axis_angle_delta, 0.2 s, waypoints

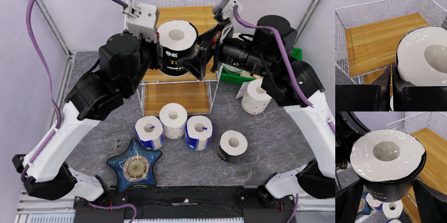R 269 -15 510, 52 85 -7, 85 -52 -2, 80. L 309 70 501, 94 -32 -10, -32 -95 -1, 0. Camera -155 24 956, 49 3 -87, 0 -100 -3

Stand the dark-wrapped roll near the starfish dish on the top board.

right position: -0.5 0.4 0.4; rotation: 0.21 -0.32 0.92 3.3; gripper: 8.0
left position: -0.1 -1.2 0.5; rotation: -0.55 -0.09 -0.83 4.0
